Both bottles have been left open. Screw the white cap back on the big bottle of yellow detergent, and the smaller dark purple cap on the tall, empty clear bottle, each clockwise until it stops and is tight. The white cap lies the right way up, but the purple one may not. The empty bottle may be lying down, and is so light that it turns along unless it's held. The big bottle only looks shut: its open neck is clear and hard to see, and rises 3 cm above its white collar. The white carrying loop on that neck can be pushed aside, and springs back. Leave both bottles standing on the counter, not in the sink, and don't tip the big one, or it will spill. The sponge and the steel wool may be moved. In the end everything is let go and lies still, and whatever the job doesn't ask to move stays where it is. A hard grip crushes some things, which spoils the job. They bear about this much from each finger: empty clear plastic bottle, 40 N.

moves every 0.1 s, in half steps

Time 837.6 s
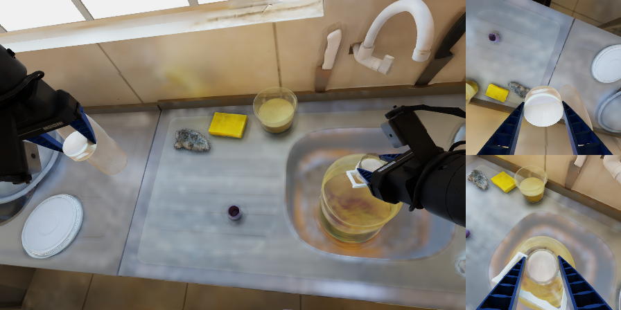C559 R537630310468573560588500547046e613586233 L408593317499600500403499477052e413537253

R490468517510498503490
R492468517510498503490
R494468517510498503490
R496474515508500503490
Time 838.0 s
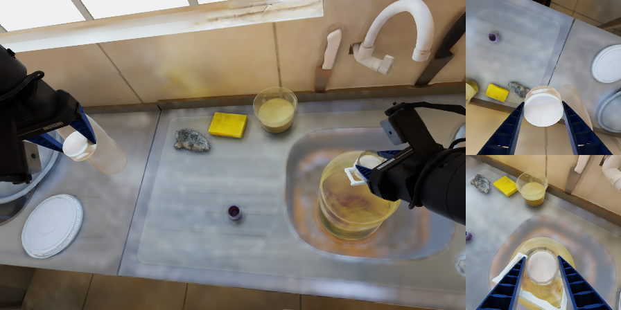C559 R537629311467572561588500547046e613586233 L408593317499600500403499477052e413537253

R500500500500500500490
R500500500500500500490
hold
R501496504
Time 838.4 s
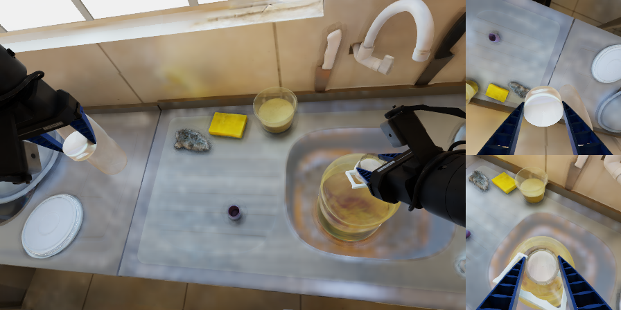C559 R537630311468573560588500547046e613586233 L408593317499600500403499477052e413537253

R500496502
R498496502
R497490506504500501490
R495482511506500501490
R495480509506498501490
R495480509
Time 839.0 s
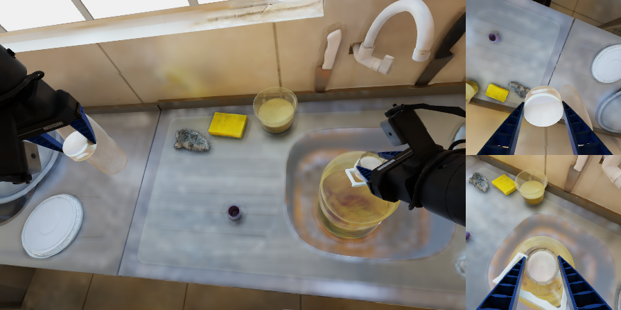C559 R537629311467572561588500547046e613586233 L408593317499600500403499477052e413537253

R495482509
R495482509504500501490
R495484507
R495486507506500501490
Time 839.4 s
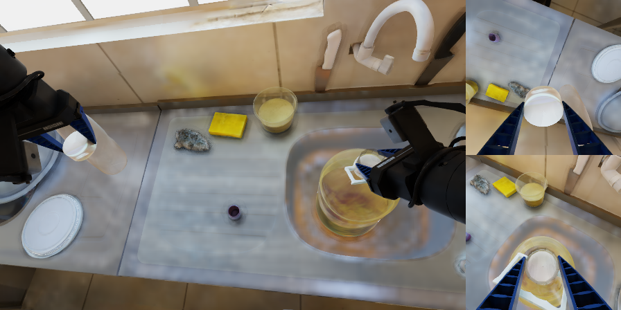C559 R536628312467571562588499547046e613586234 L408593317499600500403499477052e413537253

R497486506
R497486505
R497488505
R497490505
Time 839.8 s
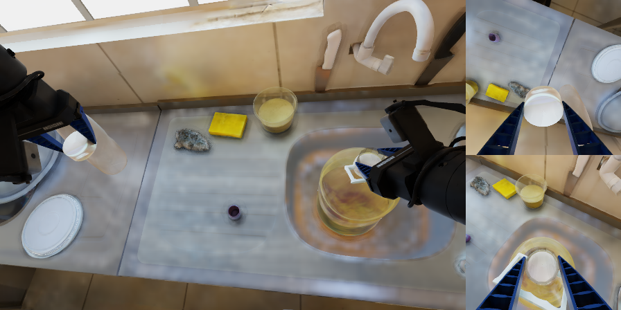C559 R536627312467571563588499547046e613586234 L408593317499600500403499477052e413537253

R497490505
R497490505
R497490505
R499492504
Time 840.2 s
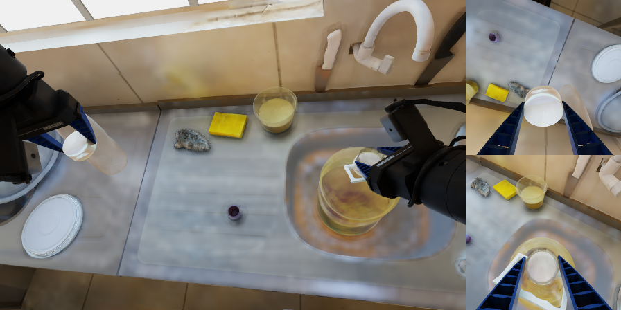C559 R536627313467570563588499547046e613586234 L408593317499600500403499477052e413537253

R498494502
hold
hold
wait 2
R500488500
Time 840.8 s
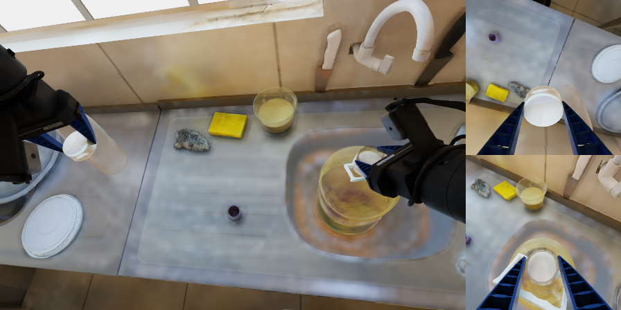C559 R536626313467570563588499547046e613586234 L408593317499600500403499477052e413537253

R500478500
R500472500
R504470501
R504470501
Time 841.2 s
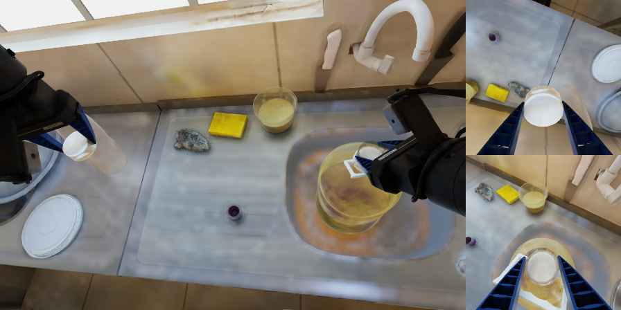C559 R535621313466570563588499548046e612584234 L408593317499600500403499477052e413537253

R504474501
R504474501
R504472499
R504470501
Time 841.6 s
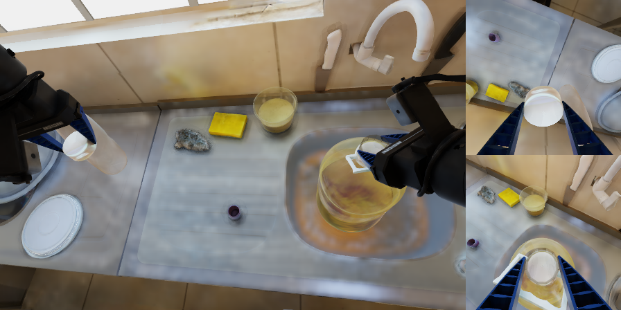C559 R536615312467570563588499548046e612582235 L408593317499600500403499477052e413537253

R504468501
R502468502
R500476500
R500476500
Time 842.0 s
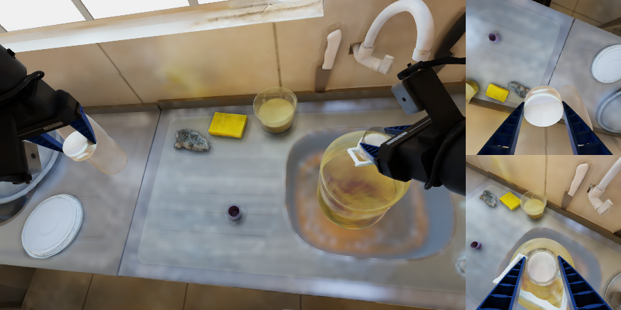C559 R536609313467570564588499547046e611580236 L408593317499600500403499477052e413537253

R502474500
R502470502
R500470502
R500470502e495476497
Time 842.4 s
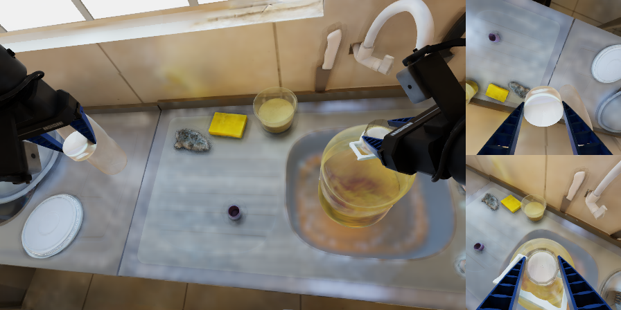C559 R535604313467570564588498548046e610578238 L408593317499600500403499477052e413537253

R500470500e497472494
R498472502
R497474505
R494476503
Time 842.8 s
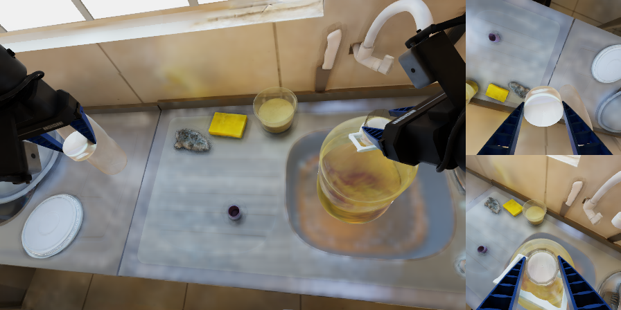C559 R534597313467569564588498548046e608574239 L408593317499600500403499477052e413537253

R492476501498498502490e492478503
R492476501e492476501
R496476503
R491480505
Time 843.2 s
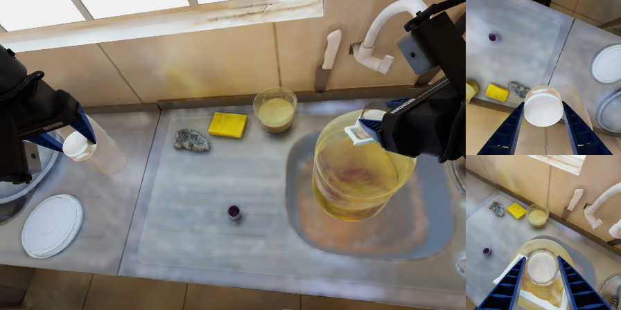C559 R532592313466569564587499549045e607570240 L408593317499600500403499477052e413537253

R482484504
R478486505498498500490e483476510
R481484507e486470504
R485482506
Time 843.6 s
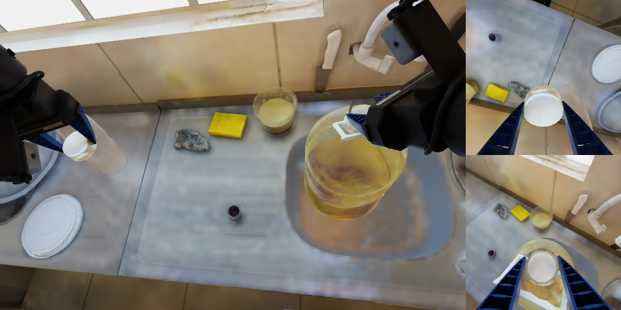C559 R527588314465569563587499550046e603567243 L408593317499600500403499477052e413537253

R485484506498500498490
R481490507498498498490
R477496507e485480508
R475500507498498500490e486478504
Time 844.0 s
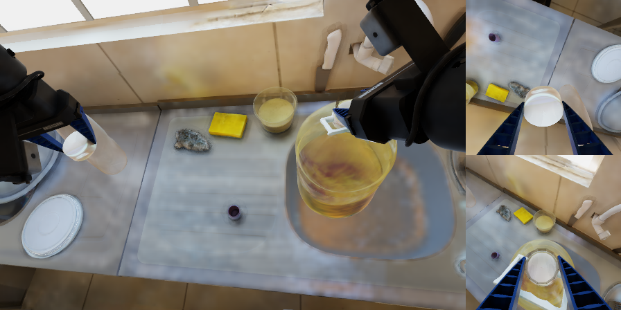C559 R522586315464569562586498551045e600564246 L408593317499600500403499477052e413537253

R477498507
R477496509498498500490
R477498509
R479500511500498500490
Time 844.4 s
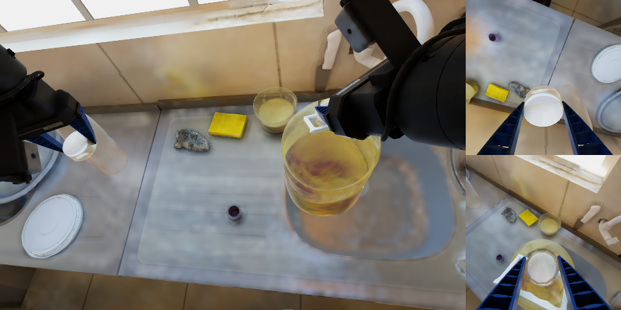C559 R516585316462569561584499554045e596561249 L408593317499600500403499477052e413537253

R479502511e486484504
R477504511498498500490e484482504
R477502509
R477502509498498500490
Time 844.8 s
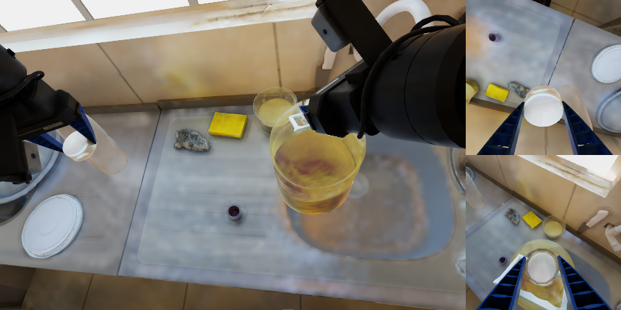C559 R511585317460569560583499556045e593559251 L408593317499600500403499477052e413537253

R477502511
R489502510
R489502512500498500490
R484504514
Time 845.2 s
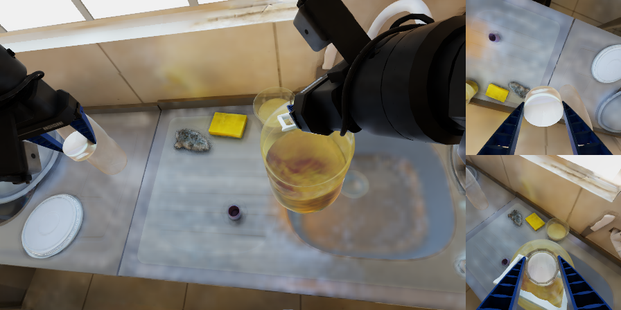C559 R506585319459569560582499558045e590559254 L408593317499600500403499477052e413537253

R478504515498498500490
R476502513
R478502513500498500490
R478502513500496500490
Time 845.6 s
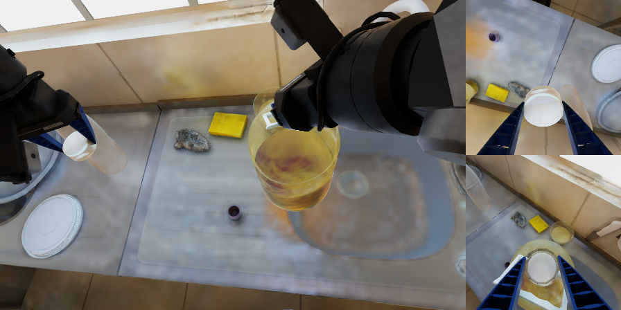C559 R501585321457569558580499560045e586559257 L408593317499600500403499477052e413537253

R489502510
R489502512
R484502514500500498490
R480504517500498498490
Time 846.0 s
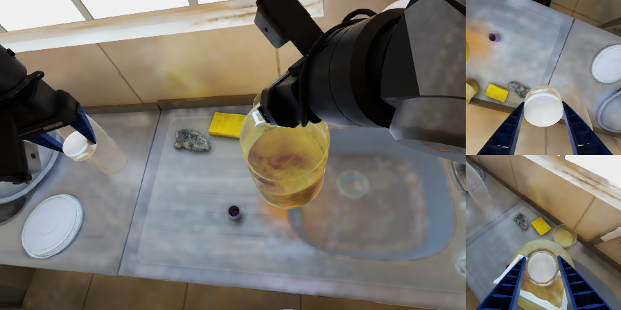C559 R496585322456569557579498562045e582559259 L408593317499600500403499477052e413537253

R480502517498498500490
R480502517498498500490
R478502515500496500490
R478502515
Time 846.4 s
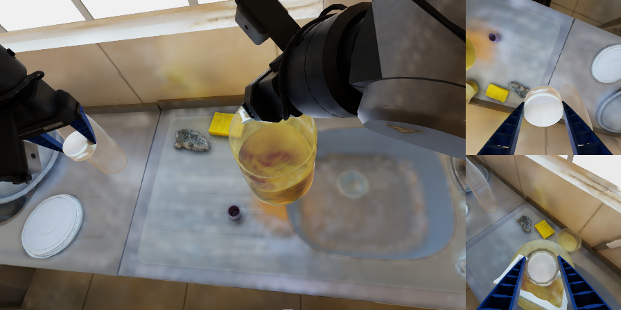C559 R491585325455569556577499564045e577559262 L408593317499600500403499477052e413537253

R478502517498498500490
R478502517
R478502515498498500490
R478502513500496500490
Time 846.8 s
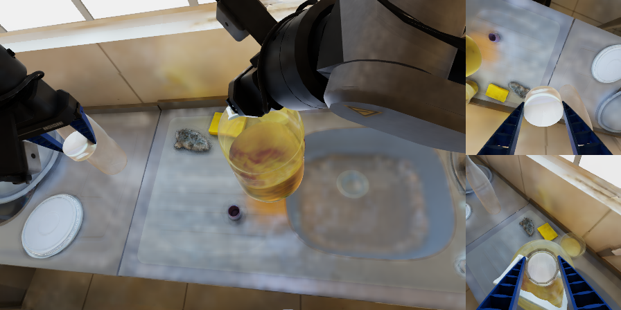C559 R485585327453570554575499566045e572559264 L408593317499600500403499477052e413537253

R480502515
R478502515500498500490
R478502515500496500490
R478502515498496500490
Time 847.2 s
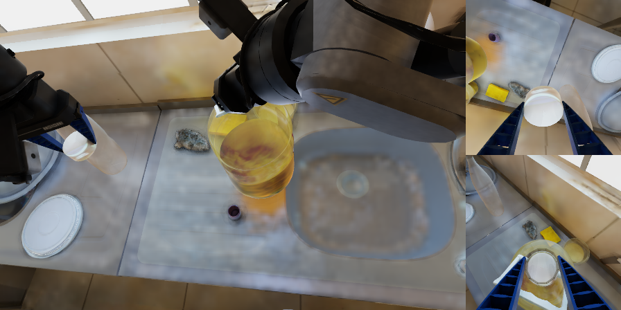C559 R480585330451569553573498569045e567559266 L408593317499600500403499477052e413537253

R478502513
R475502511498498500490
R475502511500496500490e473510512
R477502511e473512512
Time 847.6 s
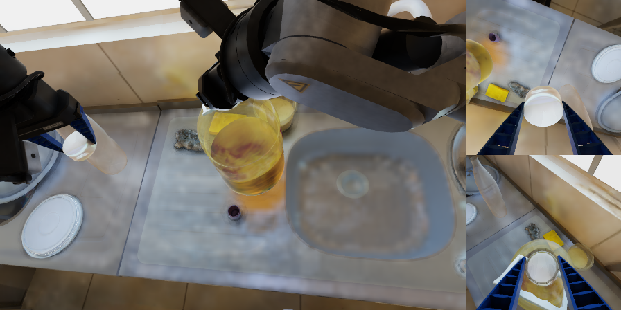C559 R474585332450569552571498571045e561560268 L408593317499600500403499477052e413537253

R477502507498496500490
R474502503
R475502505498498500490
R475498505500496500490
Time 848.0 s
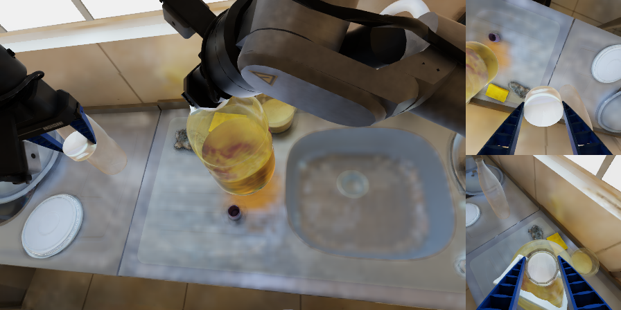C559 R469585333449570550568498573045e556561269 L408593317499600500403499477052e413537253

R475500505
R474500503498498502490
R472500500498496502490
R474500500500496500490
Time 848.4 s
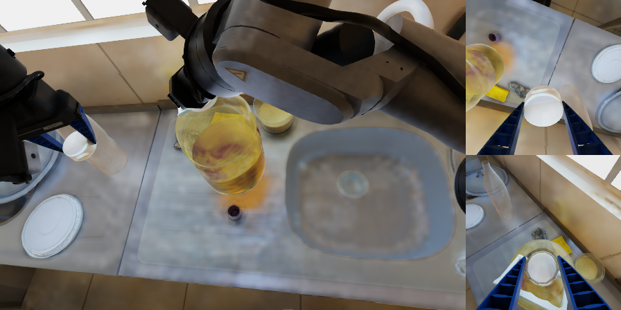C559 R463585333447570548566499575045e550561270 L408593317499600500403499477052e413537253

R473498498
R473498498500496500490
R474498500e472508504
R476500499498498502490e474510503
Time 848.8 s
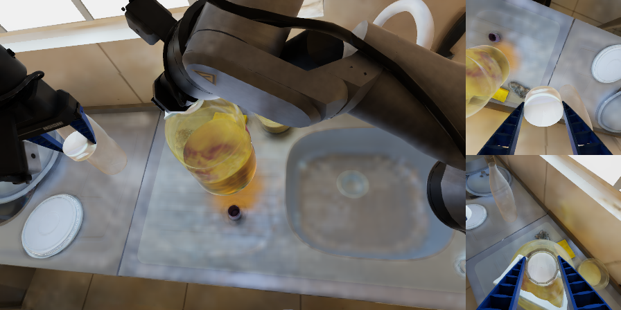C559 R457585333446570548565497576045e545562270 L408593317499600500403499477052e413537253

R473500496
R473504494498498500490
R473500494500496500490
R475498495
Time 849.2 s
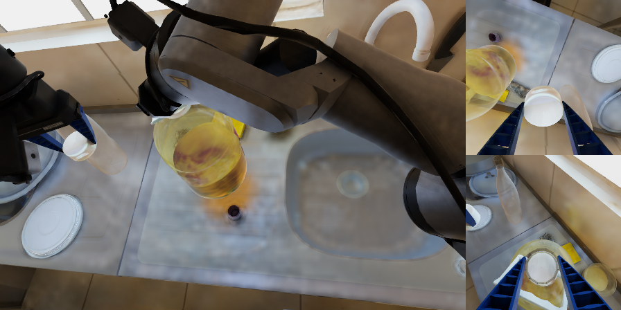C559 R451585331445570546563498578045e540562269 L408593317499600500403499477052e413537253

R475500497498498500490
R484498498
R484500498
R480504499500498502490
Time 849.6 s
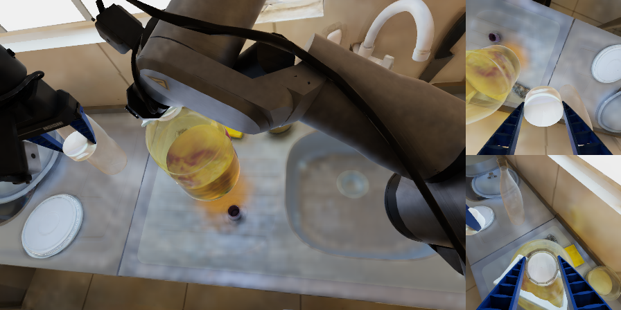C559 R446585331444570545562499579045e535562268 L408593317499600500403499477052e413537253

R473506498
R474506500
R476506499500498500490
R486504502
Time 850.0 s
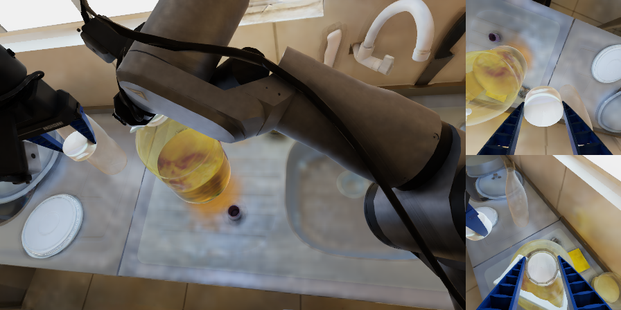C559 R441587330443570544560499580045e530563268 L408593317499600500403499477052e413537253

R490510503
R488516504
R488520504
R493522505500500498490
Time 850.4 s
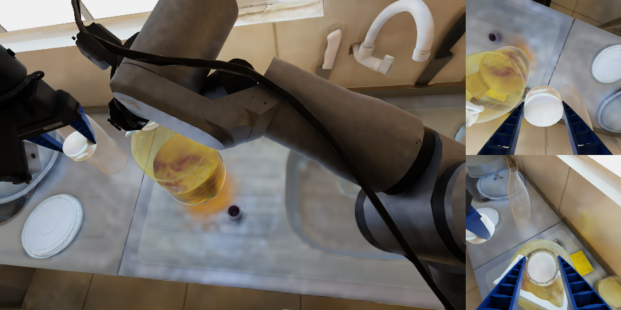C559 R437590329443569544560499580045e528564267 L408593317499600500403499477052e413537253

R495522507
R499516508
R503514508
R505518507
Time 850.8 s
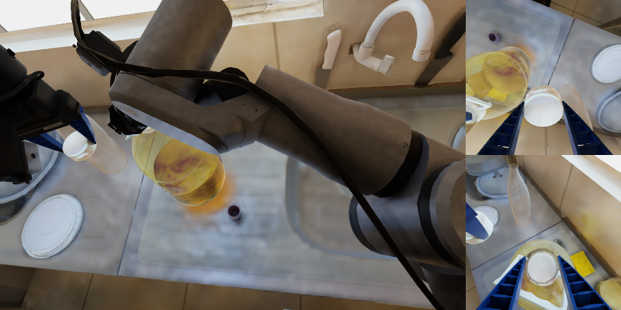C559 R436592330443569544559498580045e527565267 L408593317499600500403499477052e413537253

R507520505e510520511
R509518507e510518511
R506516503
R502514500
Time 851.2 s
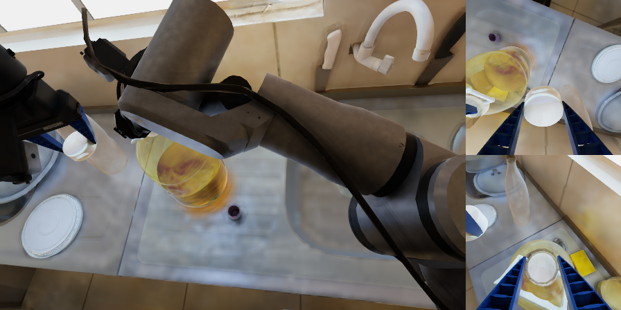C559 R436595330443570544560498580045e528568269 L408593317499600500403499477052e413537253

R505510503
R507510507
R509510507
R509510507
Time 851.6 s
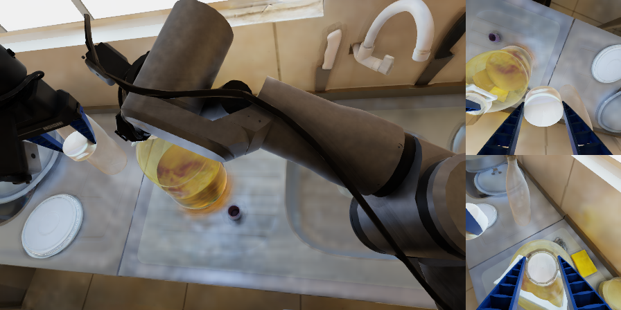C559 R436596330443570544559498580045e528568269 L408593317499600500403499477052e413537253

R509510507
R507510507
R507510507
R507510507
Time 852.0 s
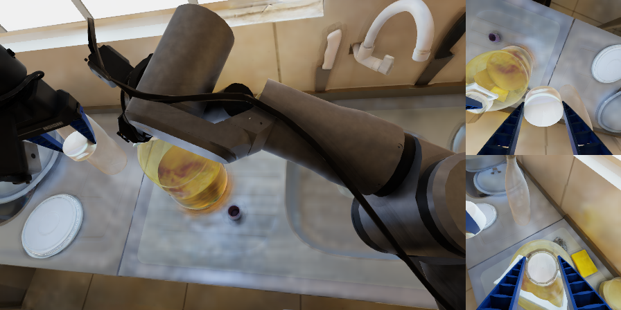C559 R436597330443570544559498580045e529569269 L408593317499600500403499477052e413537253

R507512505
R509514505
R509516505
R509520505
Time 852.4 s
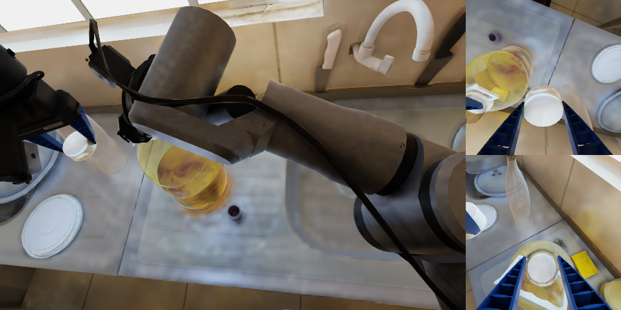C559 R436597330442568544560498580045e529569270 L408593317499600500403499477052e413537253

R509520505
R511520505
R510520503
R510520503
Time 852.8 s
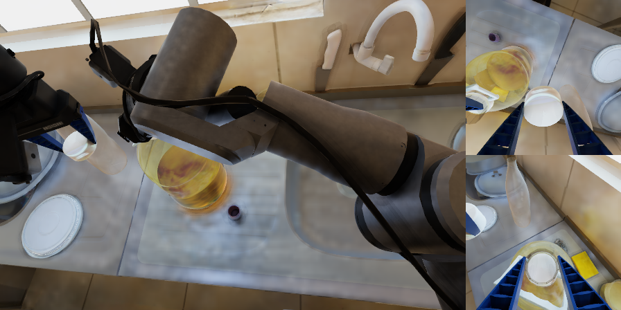C559 R436597330442568545560498580045e530570270 L408593317499600500403499477052e413537253

R510520503
R510520503
R508518503
R506516501
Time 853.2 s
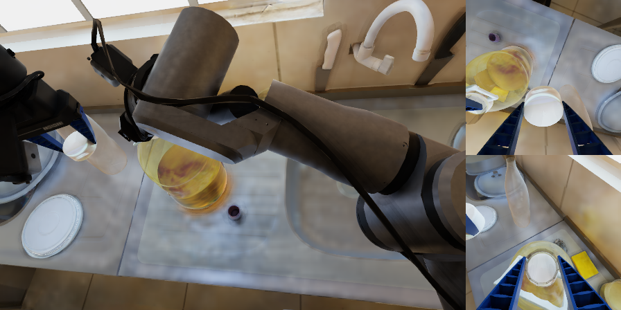C559 R436597331442568545560499580045e530570270 L408593317499600500403499477052e413537253

R506516501
R506514501
R506514499
R506514499
R506514501
R504514501
R504514501
R504514499
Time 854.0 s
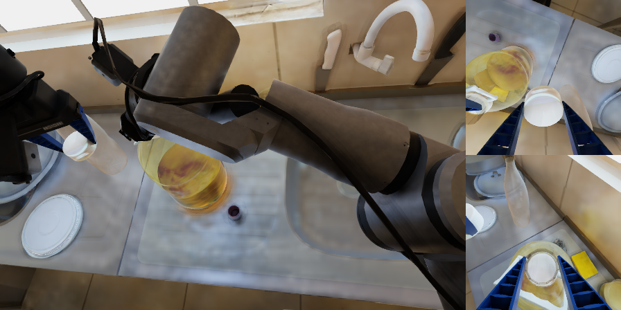C559 R436597331442568545560499580045e530570270 L408593317499600500403499477052e413537253

R504514497
R504514499
R504514499
R504514499
R502504500498500498516
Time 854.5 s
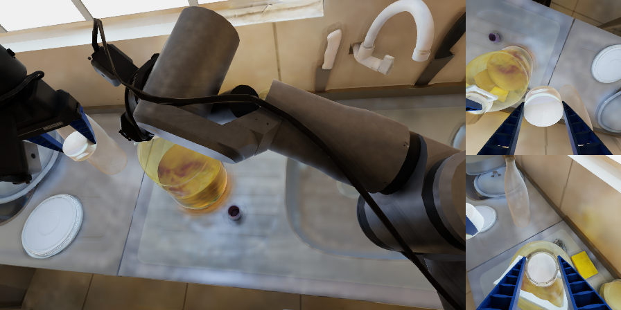C559 R436597331442568545560498580046e530569270 L408593317499600500403499477052e413537253

R500496500498500498516
R499488496498500498513
R499482490
R503480490
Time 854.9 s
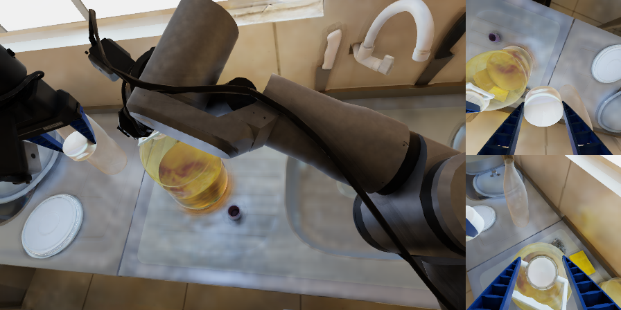C559 R437595331443569545560498580059e529568269 L408593317499600500403499477052e413537253

R507476489
R509472491
R505480491
R505480491
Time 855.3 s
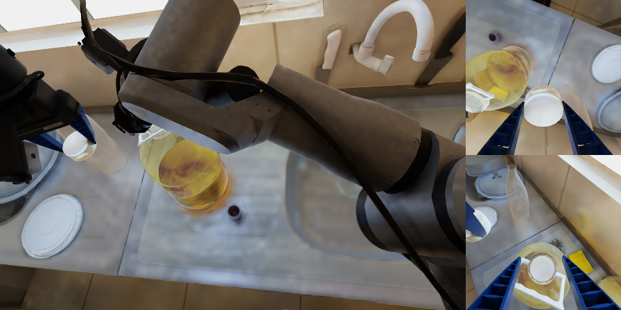C559 R438590330443569545560498580059e530565268 L408593317499600500403499477052e413537253

R507476489
R509472491
R507476491
R503486494
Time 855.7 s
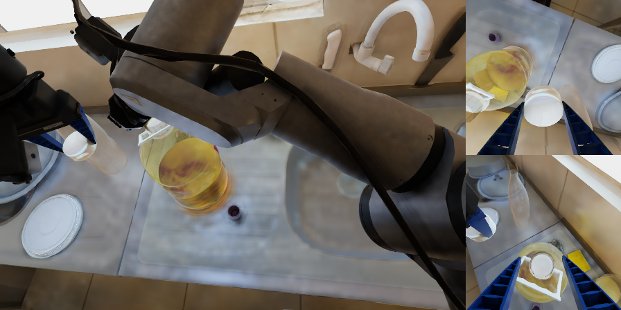C559 R440586329443569545560498580059e530563268 L408593317499600500403499477052e413537253

R499496494
R499502496
R499502496
R499502496
R499502494
R499502496
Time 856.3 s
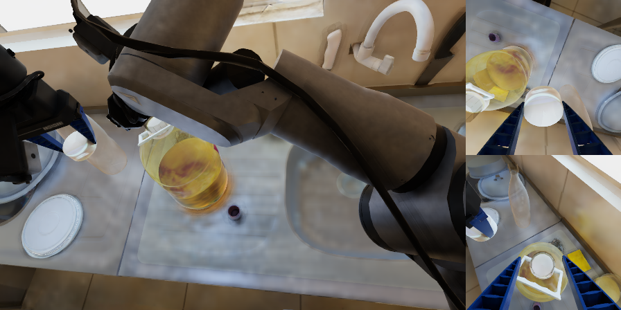C559 R440585328443569544560498580059e531563268 L408593317499600500403499477052e413537253

hold
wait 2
R515500504500496502500e519506507
R554502515501486506500e566520523
R603508530501480510500e618540535
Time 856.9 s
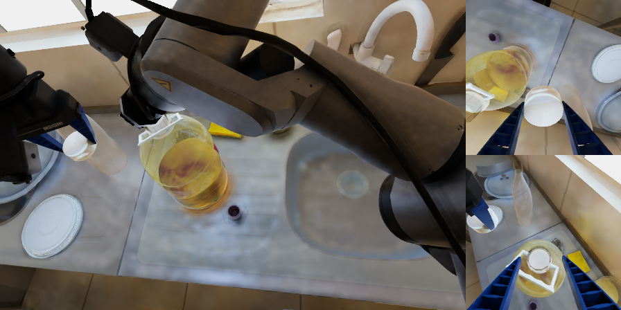C559 R446585329438567540553499585059e539566270 L408593317499600500403499477052e413537253

R636520534504480512500e643554529
R632528522505482509500e637556514
R594526509505490503500e593542502
R541514503e540520499
